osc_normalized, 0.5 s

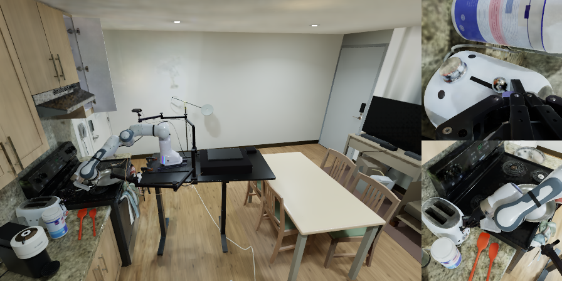R 727 506 176, 41 67 -62, 31 53 79, 0. Camera -328 1776 1212, -6 -91 -40, -100 6 0

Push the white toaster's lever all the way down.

[-0.003, -0.004, -0.126, 0.000, 0.000, 0.000, 0.99]
